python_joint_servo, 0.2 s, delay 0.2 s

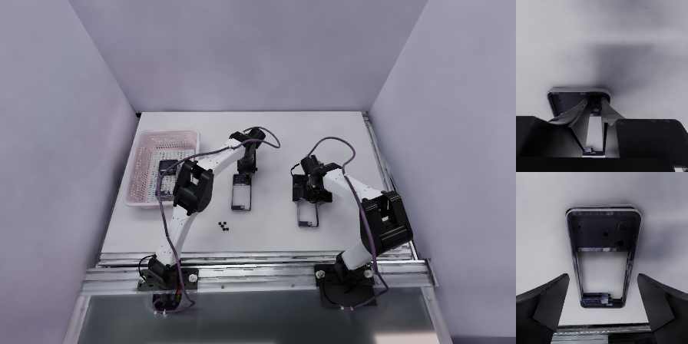R joints 20 90 55 -41 6 24, 267 -210 44, 26 -2 -97, -7 -100 0, 91. L joints -34 138 118 -58 -8 -33, 407 30 20, 25 -1 -97, -1 -100 0, 15. Camera -158 5 961, 52 -2 -85, -3 -100 1
right.servo_j([0.349, 1.571, 0.962, -0.719, 0.109, 0.412])
right.gripper.move(0.091)
left.servo_j([-0.598, 2.408, 2.063, -1.011, -0.136, -0.574])
left.gripper.move(0.015)

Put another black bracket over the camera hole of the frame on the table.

right.servo_j([0.351, 1.590, 0.922, -0.658, 0.110, 0.415])
right.gripper.move(0.092)
left.servo_j([-0.599, 2.388, 2.193, -1.154, -0.137, -0.575])
left.gripper.move(0.014)
